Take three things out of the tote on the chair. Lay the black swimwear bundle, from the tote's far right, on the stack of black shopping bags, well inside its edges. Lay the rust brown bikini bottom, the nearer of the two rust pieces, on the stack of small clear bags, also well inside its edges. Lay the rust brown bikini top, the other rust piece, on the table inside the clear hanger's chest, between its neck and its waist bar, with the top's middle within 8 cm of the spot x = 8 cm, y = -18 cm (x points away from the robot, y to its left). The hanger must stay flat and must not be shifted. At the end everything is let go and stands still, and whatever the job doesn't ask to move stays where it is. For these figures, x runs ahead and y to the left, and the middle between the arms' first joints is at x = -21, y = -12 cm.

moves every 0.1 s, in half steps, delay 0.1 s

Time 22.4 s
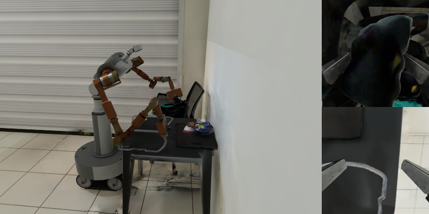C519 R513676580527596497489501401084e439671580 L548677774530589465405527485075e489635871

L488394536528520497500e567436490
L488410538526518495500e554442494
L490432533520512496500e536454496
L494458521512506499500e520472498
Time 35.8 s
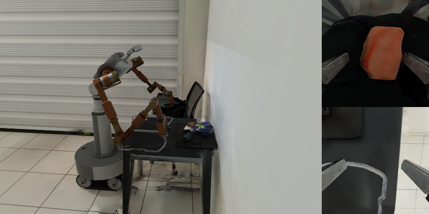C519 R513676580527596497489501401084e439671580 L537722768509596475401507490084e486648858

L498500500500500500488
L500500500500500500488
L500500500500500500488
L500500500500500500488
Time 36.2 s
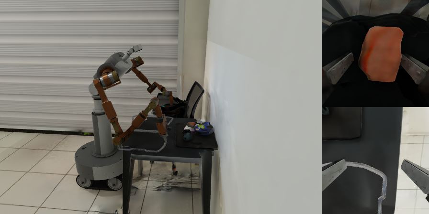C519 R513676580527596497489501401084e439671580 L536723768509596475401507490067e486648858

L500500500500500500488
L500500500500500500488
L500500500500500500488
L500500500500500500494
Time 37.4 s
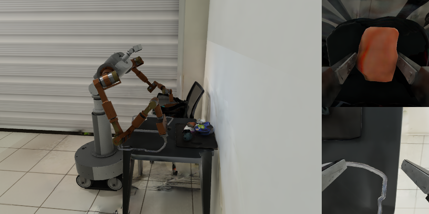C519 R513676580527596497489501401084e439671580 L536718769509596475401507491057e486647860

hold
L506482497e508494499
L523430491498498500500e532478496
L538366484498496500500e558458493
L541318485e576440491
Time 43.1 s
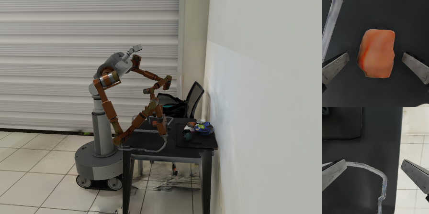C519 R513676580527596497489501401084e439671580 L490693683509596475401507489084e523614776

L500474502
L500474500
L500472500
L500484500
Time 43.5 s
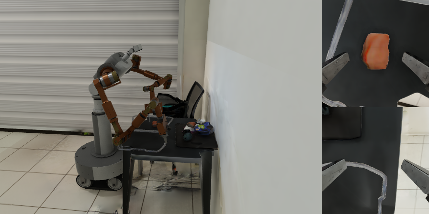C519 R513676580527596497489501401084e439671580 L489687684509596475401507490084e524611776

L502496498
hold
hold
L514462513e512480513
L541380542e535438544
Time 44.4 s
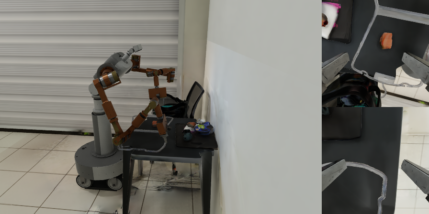C519 R513676580527596497489501401084e439671580 L499655695510596474401507489084e532595786

L498500500
hold
hold
hold
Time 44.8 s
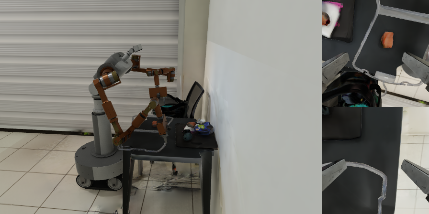C519 R513676580527596497489501401084e439671580 L499655695510596475401507488084e532594787

hold
hold
hold
hold
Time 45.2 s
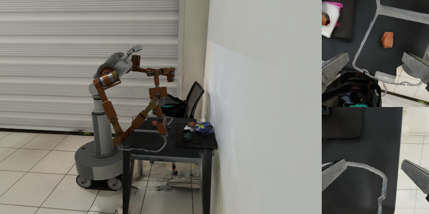C519 R513676580527596497489501401084e439671580 L499655695510596475401507488084e532594787

hold
hold
hold
hold
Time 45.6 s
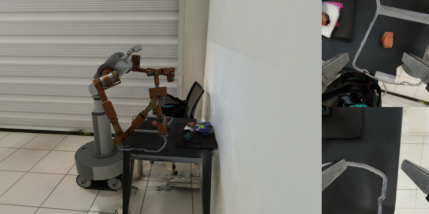C519 R513676580527596497489501401084e439671580 L499655695510596475401507488084e532594787

done
